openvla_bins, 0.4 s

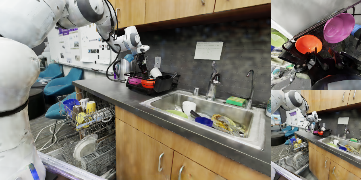R 72 -128 1014, 31 85 42, -27 -34 90, 55. Camera 296, 3 -96 -27

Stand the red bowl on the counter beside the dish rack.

134 144 136 127 128 128 103
